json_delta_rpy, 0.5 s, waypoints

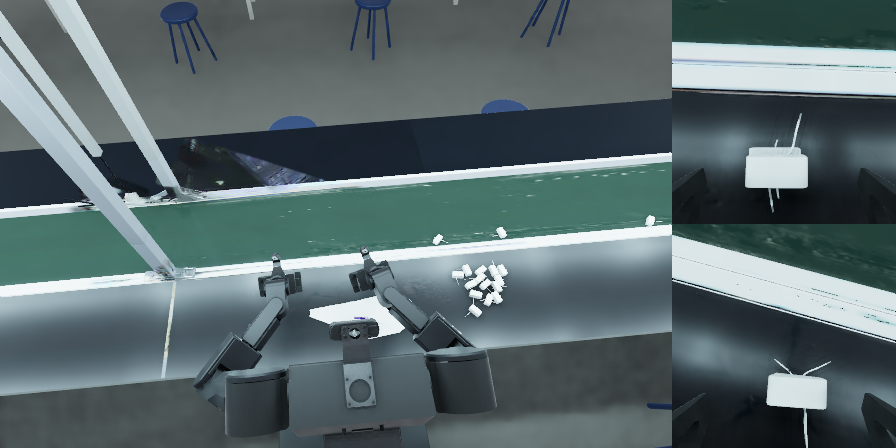R 452 -92 52, 53 16 -83, 28 -96 0, 95. L 459 203 47, 55 1 -83, 3 -100 1, 95. Camera -150 38 1263, 56 -3 -82, -9 -100 -3

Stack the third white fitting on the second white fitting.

{"right": {"position": {"x": -21.0, "y": -8.8, "z": 58.3}, "rotation": {"roll": -0.6, "pitch": -1.1, "yaw": 0.0}, "grip": 1.00}, "left": {"position": {"x": -22.0, "y": 1.1, "z": 59.4}, "rotation": {"roll": 0.4, "pitch": -1.1, "yaw": -1.0}, "grip": 1.00}}
